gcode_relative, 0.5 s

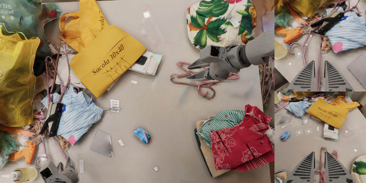R 470 -146 168, 6 54 -84, 99 -12 0, 33. L 126 365 46, 40 30 -87, 58 -81 -1, 32. Camera 175 -27 1056, 24 9 -97, 2 -100 -9

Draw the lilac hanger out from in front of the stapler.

T1 G91 G1 X0.3 Y0.0 Z0.2 A0.0 B0.0 C0.0 S33.9
T2 G91 G1 X0.2 Y0.3 Z-0.9 A0.0 B0.0 C0.0 S34.0
